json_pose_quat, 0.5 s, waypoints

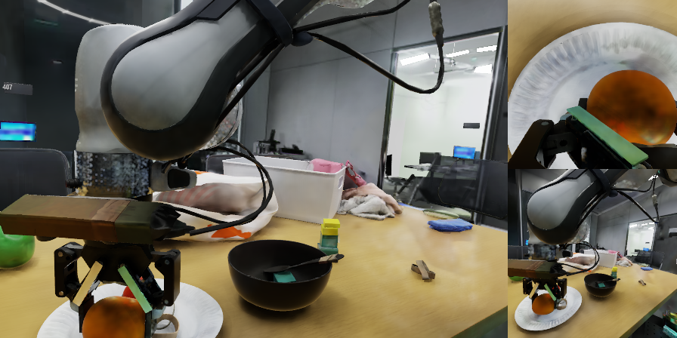R 441 290 27, -2 0 -100, 81 58 -2, 72. Camera 97 478 279, 62 -77 -13, -77 -63 6
{"arm": {"position": [0.441, 0.290, 0.027], "rotation": [0.007, -0.457, -0.889, 0.006], "gripper": 0.072}}

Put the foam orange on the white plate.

{"arm": {"position": [0.446, 0.293, 0.026], "rotation": [0.004, -0.464, -0.886, -0.001], "gripper": 0.032}}
